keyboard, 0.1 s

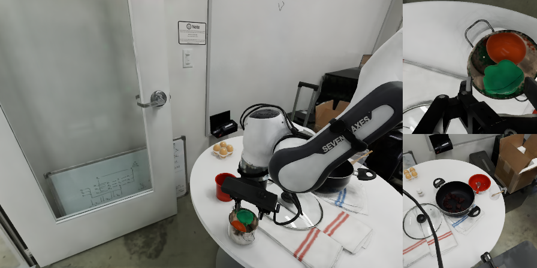R 158 506 436, 1 100 0, -85 1 52, 61. Camera 595, 1 46 89, 100 -2 0

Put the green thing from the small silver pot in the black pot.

> f1 x1
